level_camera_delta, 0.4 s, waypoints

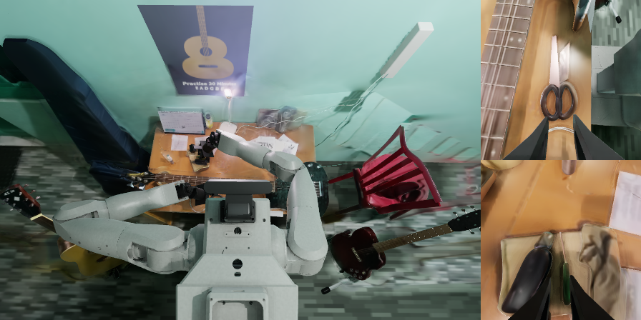R -210 1411 573, -53 84 -15, -26 1 97, 21. L -127 1334 306, 54 84 3, 6 0 -100, 26. Camera 1445, 2 93 36, 100 -2 0

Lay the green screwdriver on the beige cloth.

R508436507500502499501 L503500499500500500501
